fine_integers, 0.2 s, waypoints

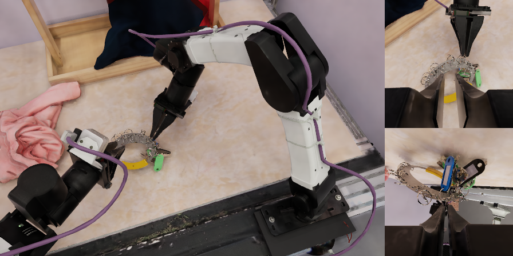R 272 -20 80, -28 54 -79, -71 -68 -21, 6. L 223 73 144, 69 -71 -13, -73 -68 -12, 16. Camera -118 3 724, 50 -15 -85, -30 -95 -1
27166,-2027,8006,-24523,9517,6675,573,22323,7306,14428,18630,-9338,17156,1621

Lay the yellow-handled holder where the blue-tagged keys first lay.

27350,-2358,8232,-25304,10150,4564,0,20293,9926,12689,20088,-9904,14342,1598
